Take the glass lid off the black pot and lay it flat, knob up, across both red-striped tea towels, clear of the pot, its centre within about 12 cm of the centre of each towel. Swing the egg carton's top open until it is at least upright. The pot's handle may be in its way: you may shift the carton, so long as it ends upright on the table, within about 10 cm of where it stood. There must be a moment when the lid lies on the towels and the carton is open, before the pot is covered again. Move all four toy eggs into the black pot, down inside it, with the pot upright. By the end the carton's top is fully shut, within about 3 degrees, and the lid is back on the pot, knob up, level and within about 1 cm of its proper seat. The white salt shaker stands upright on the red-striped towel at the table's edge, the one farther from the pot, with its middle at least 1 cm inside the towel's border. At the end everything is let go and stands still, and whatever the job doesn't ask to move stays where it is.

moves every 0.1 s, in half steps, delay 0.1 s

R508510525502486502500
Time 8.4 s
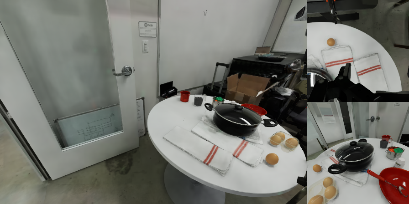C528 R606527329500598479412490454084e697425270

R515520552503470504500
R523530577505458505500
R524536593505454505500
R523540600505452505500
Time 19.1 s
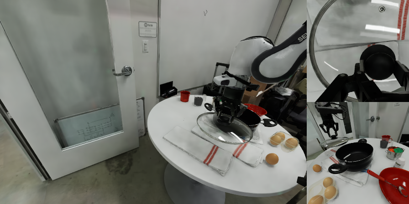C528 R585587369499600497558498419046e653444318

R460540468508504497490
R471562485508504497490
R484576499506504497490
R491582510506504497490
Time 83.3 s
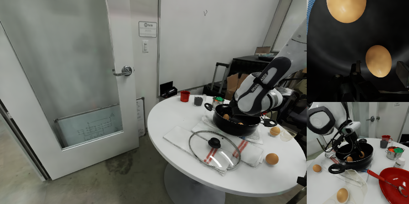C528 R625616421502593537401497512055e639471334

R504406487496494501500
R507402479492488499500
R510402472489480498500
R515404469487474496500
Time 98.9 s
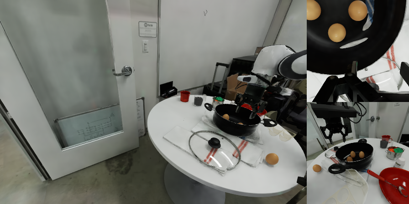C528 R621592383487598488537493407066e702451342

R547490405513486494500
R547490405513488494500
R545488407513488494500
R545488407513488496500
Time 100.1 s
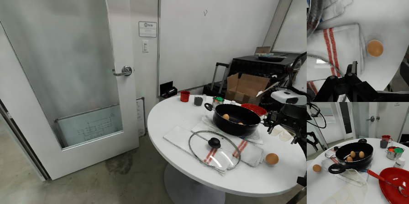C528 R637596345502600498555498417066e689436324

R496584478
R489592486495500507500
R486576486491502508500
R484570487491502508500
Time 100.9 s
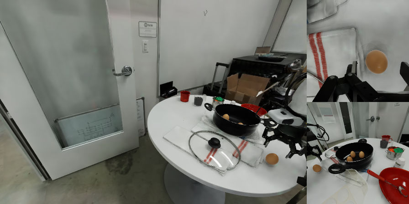C528 R637613344503600502557500418066e679449340

R496536487495502505500
R500530486494502503500
R500528486494500503500
R502526486
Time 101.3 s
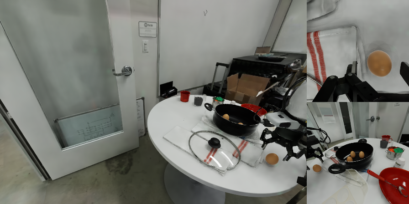C528 R637617344502600502557500418066e678453343

R502526486
R502528486
R502528486
R502522486
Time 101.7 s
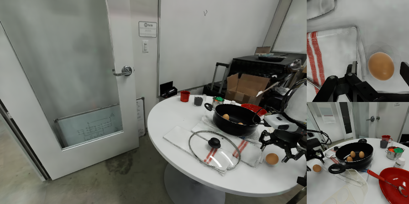C528 R636620344502600502557501418066e678456345

R504516485
R504510485
R504508485
R504506485
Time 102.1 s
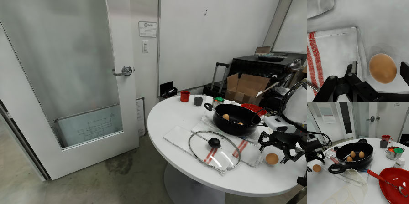C528 R636622344502600501557500418066e678458347

R504506485
R504504485
R502502488
R501500492
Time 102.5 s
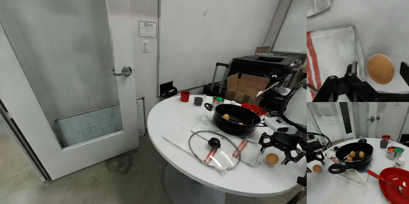C528 R637623343502600501557500418066e678458347

R499498494
R497496496
R498496498
hold
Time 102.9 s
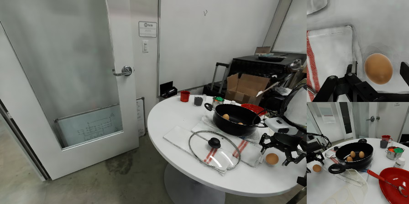C528 R637623342501600500557499418066e678459348

hold
hold
hold
hold
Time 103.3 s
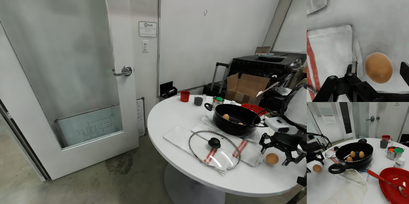C528 R637623342500600500557499418066e678459348

R500498500500500500460
R500498500500500500460
R500498500500500500460
R500498500500500500460
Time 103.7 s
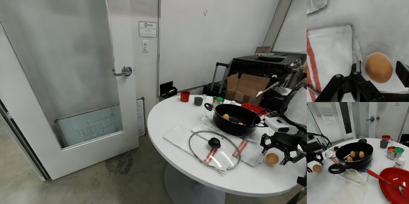C528 R637623342500600499557499418050e679459348

R500498500500500500460
R502500500500500500460
R502500500500500500460
R502500500500500500460
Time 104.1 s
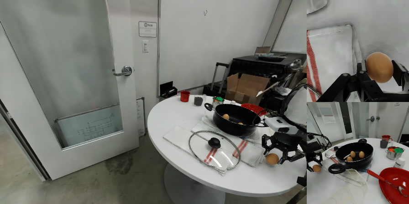C528 R637623342500600499557499418040e679459348

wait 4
R500476500
R500452500
R500426500
R505406503
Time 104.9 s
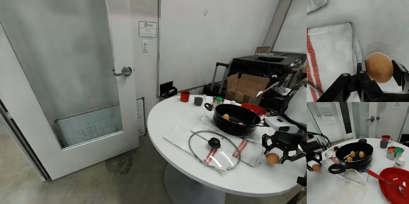C528 R636621341499600498556499417040e679457346

R507392503504502497490
R510386500506504497490
R512384498506506497490
R517384495505506495490
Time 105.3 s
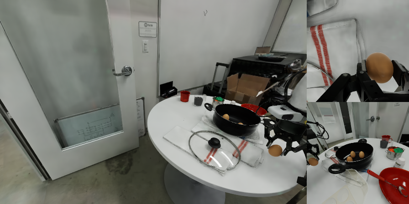C528 R634608342498600498554499416040e681445336

R523390504503506495490
R533396515505506491490
R543422539504504489490
R546446559504504487490
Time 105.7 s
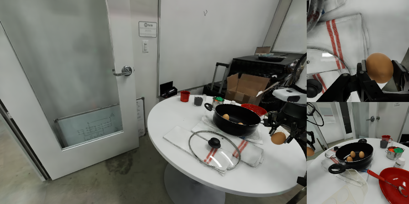C528 R632592345495600499550501413040e687434320

R541472574502504488490
R528490581499506492490
R512498585495506495490
R503504591493504497490
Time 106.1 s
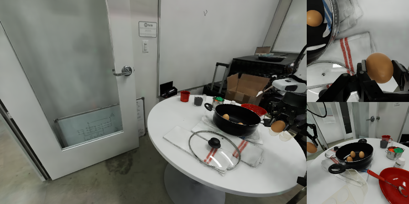C528 R638586357499600503546503411040e689430313

R497508592492504499490
R493512590492504499490
R488514589492504499490
R488516589492502499490
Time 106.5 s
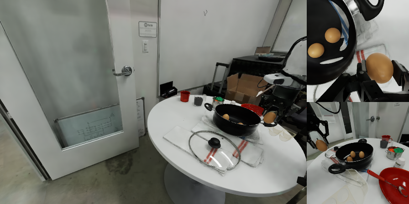C528 R641585372500600504542503409040e693433319

R487516589492502499490
R487516591492502499490
R487516591491504497490
R489516591491504497490
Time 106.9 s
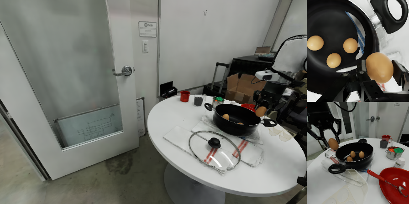C528 R642585386499600503539503408040e697437326

R487518593491502497490
R487518593492502499490
R487526593494504499490e497556565
R487534591494504499490e491560568
